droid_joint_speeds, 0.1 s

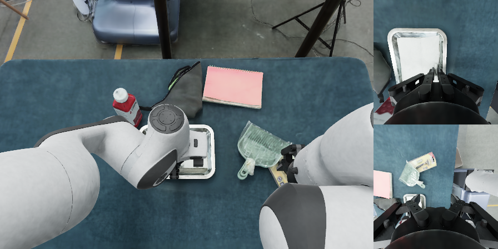R joints 1 -39 -1 -154 1 112 45, 326 -247 305, -3 2 -100, -100 0 3, 85. L joints -4 21 -24 -133 15 150 6, 445 -9 64, -3 -1 -100, -100 2 3, 9. Camera 249 -45 864, 38 0 -93, -1 -100 -1

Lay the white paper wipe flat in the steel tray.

[0.00, 0.00, 0.00, 0.00, 0.00, 0.00, 0.00, 0.00, -0.04, 0.06, 0.05, -0.02, 0.07, 0.10, -0.03, 1.00]
